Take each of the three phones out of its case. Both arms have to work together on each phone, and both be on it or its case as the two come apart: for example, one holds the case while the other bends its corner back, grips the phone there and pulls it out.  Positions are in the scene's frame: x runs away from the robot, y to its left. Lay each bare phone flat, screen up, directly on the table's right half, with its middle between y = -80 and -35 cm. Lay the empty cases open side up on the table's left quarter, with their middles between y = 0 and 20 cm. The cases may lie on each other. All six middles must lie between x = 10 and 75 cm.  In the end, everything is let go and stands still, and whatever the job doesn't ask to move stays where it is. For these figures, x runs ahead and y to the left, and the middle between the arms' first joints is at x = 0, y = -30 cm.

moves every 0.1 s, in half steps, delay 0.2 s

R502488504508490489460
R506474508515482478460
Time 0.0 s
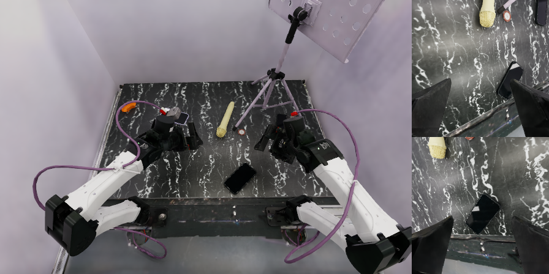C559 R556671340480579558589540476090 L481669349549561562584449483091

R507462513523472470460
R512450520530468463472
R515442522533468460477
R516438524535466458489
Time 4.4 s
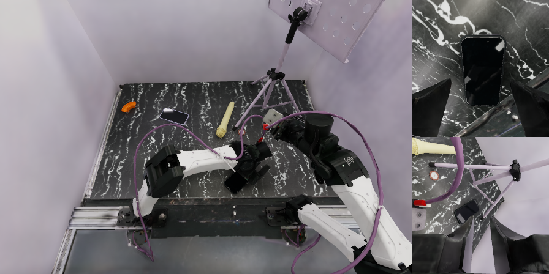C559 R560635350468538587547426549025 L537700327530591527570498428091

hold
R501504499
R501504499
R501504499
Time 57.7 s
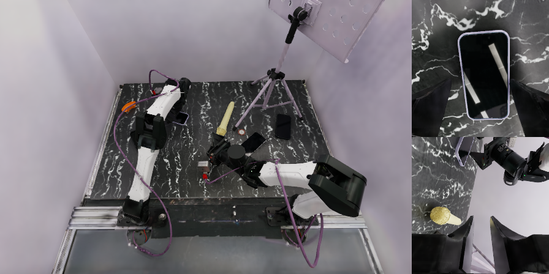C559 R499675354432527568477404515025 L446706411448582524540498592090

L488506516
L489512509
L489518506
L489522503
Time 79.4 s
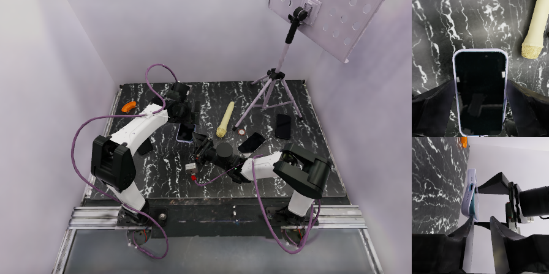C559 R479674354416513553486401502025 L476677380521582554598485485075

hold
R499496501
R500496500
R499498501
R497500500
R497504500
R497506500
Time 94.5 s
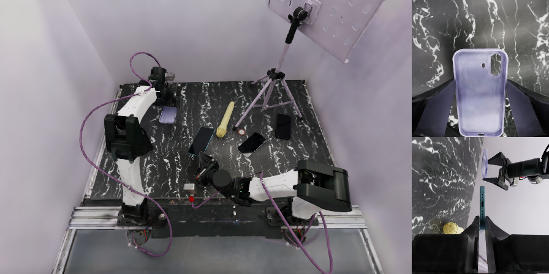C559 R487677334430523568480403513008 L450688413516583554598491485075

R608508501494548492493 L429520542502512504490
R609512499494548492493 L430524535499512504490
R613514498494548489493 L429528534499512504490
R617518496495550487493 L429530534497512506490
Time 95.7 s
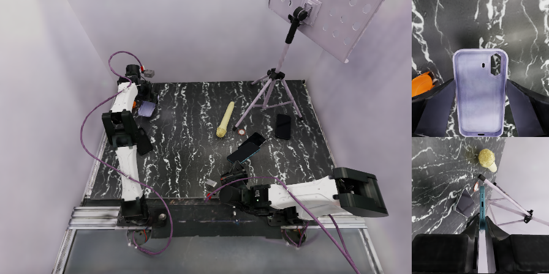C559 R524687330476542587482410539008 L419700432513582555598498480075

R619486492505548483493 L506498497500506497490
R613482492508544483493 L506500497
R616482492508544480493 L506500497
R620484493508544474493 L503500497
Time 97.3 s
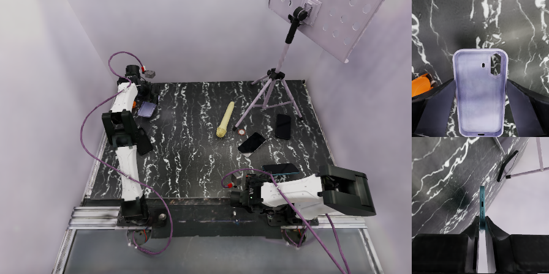C559 R558699325524552582501416554008 L420700431516582555597497476075

R534492505505502480493
R531486505505500480493
R531480505505500480493
R531478505505500477493
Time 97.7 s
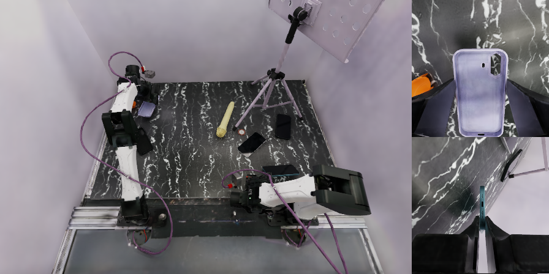C559 R558701325525552581502416554008 L419700431516582555597497476075

R531478505505500477493
R531478505505500477493
R531478505505500477493
R530478504505500477493
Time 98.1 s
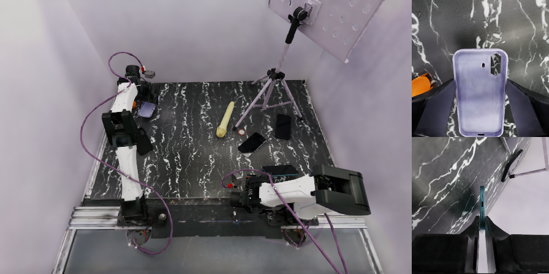C559 R559702325525552581502416554008 L420700431516582554597497476075

R524478504505498480493
R516482504505498486493
R509486503503498491493
R504492501
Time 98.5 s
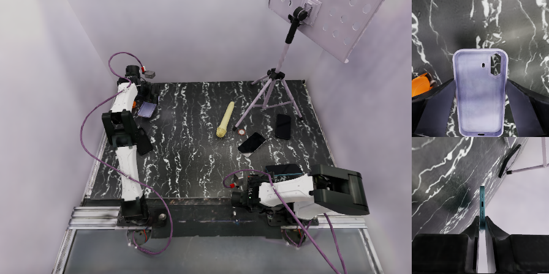C559 R561700325529550582497415553008 L420700431516583554597497476075

hold
hold
hold
hold
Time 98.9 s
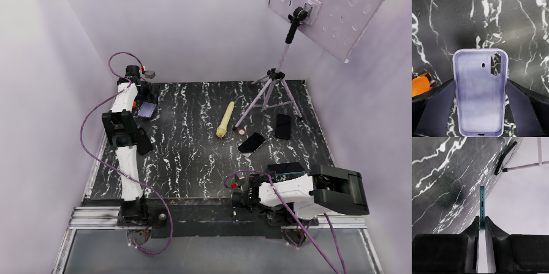C559 R563699325530548583493415552008 L420700431516583554597497476075

hold
hold
hold
hold
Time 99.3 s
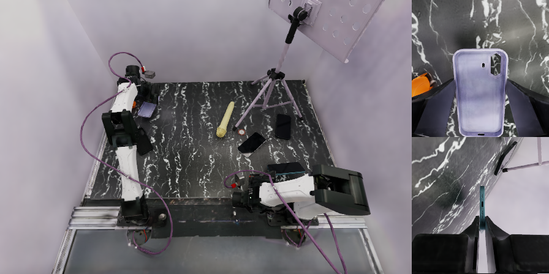C559 R563699325530548583494415552008 L420700431516583554597497476075

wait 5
R497508500 L500504500
R497514500 L500510500
R497518500 L499514501
R499518499 L499504507
R499518499 L499498513507500501490
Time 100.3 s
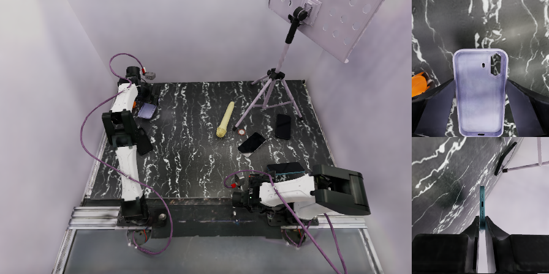C559 R562699325529548583494415552008 L420703430516584552597496476075

R497520500 L497500514507500501490
R497522500 L497502514507500501490
R497524500 L499506513507500501490
R497524500 L499508513507500501490
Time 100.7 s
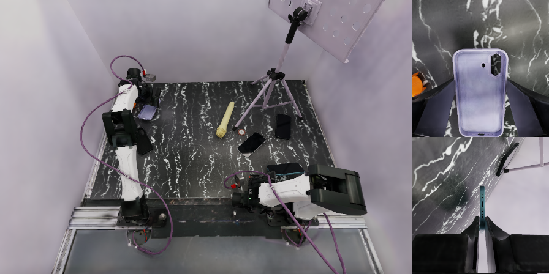C559 R563701325530548583493415552008 L420705429516584552597496476075

R496524499 L499510513507500501490
R496518499 L499498516507500501490
R496520499 L498492517507500501490
R497522500 L499488516507500501490
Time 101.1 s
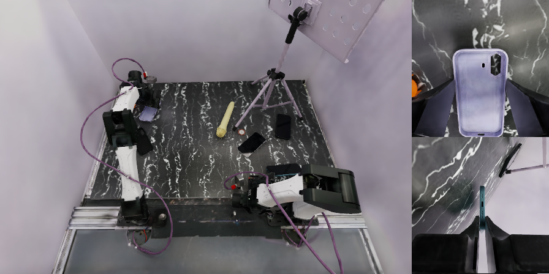C559 R563704325530548583493415552008 L420708429516584551597496476075

R497524500 L499488516507500501490
R497524500 L499488516507500501490
R496528499 L499488516507500501490
R500500500500500500493 L500500500500500500490
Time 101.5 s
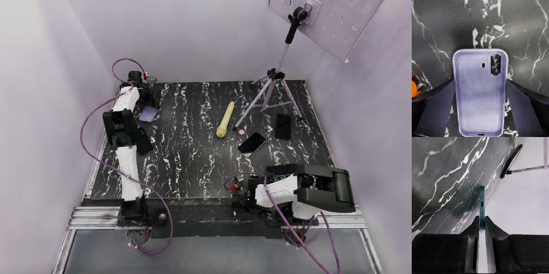C559 R563705325530547583492414551008 L420708429516584551597496476075

R500500500500500500493 L500500500
hold
hold
hold
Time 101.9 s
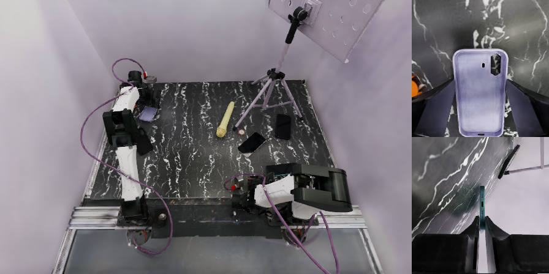C559 R563705326530545584491414549008 L420708429516584552597496476075

hold
R501502499499500499518 L499508504501500501490
R501500499499500499518 L500516508504500501490
R501500499497500500534 L499516507504500501516
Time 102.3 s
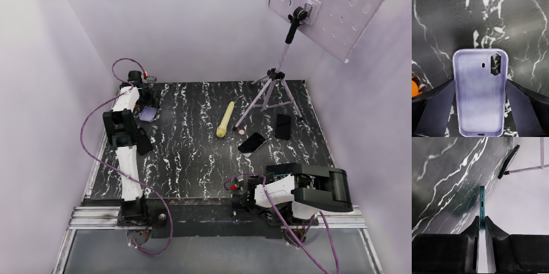C559 R563705326530545584491414549008 L420708430516584552597496476075

R501498499499502501520 L500516506503500500516
R500500497499502501525 L500518500500500500515
R499500499499502501513 L500518497
R499502499500502503508 L501518496
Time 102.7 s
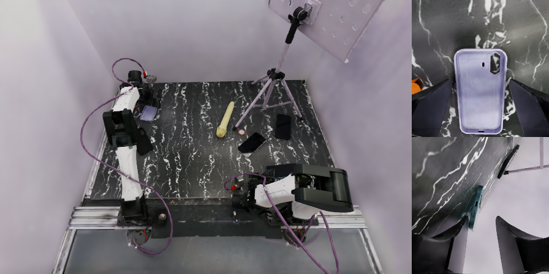C559 R563705326530545584490414550044 L419708431516582554597497476089

R498508496 L500518494
R498510496 L501518493
R498510496 L500514494
R500506483 L500478492
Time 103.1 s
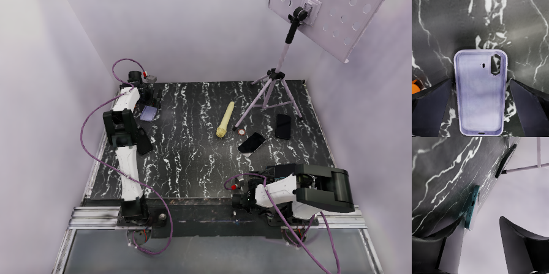C559 R563704326530544585490413548054 L419709431516582554597497476090

R502504469 L498446484
R502504469 L498440482
R503494462 L501412476499500499500
R508484460494504503500 L504386476501500496500
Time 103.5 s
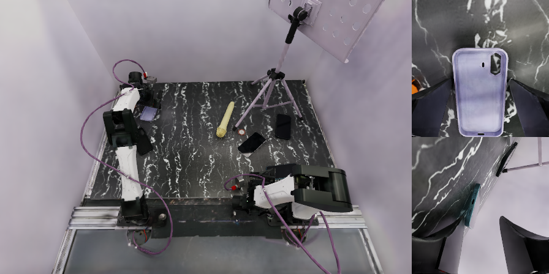C559 R563704325530543585490413548054 L420709430516583553597497476090

R506482467496504502500 L504394484
R505464477499506504500 L526398475503500489500
R505450483502508510500 L550414465501500479500
R501450487502506513500 L557434461498500476500
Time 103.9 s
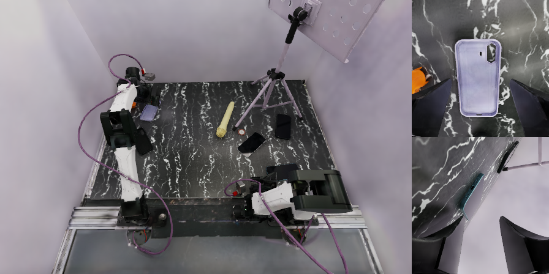C559 R564702320530545584487414550054 L420700428516584553597496477090

R503456497502506516500 L577446455495500470500
R510466510503510517500 L591458454494500466500
R512472517505512518500 L609466450494502461500
R506480517505508515500 L593470464497502469500
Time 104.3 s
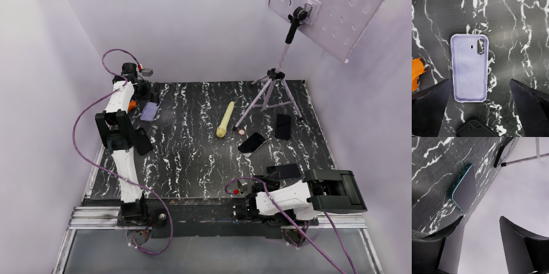C559 R565696319530546584493413550054 L424691423521582553597489479090

R502486524506506517500 L590462470501500467500
R502490532509506520500 L590454476504500465500
R504494542513508527500 L598454467502498460500
R498496537513504524500 L589456474502500466500
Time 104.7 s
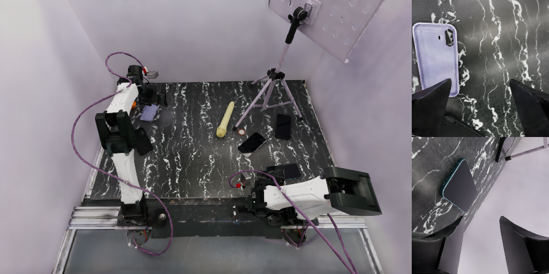C559 R568694321533549581504414550054 L435690417531581550595475481090

R495500540515502522536 L593454475504500465460
R494500544515504522536 L596454475505500463460
R500502550518508528525 L603458465502500460460
R492498543517504525500 L587458473502502466472
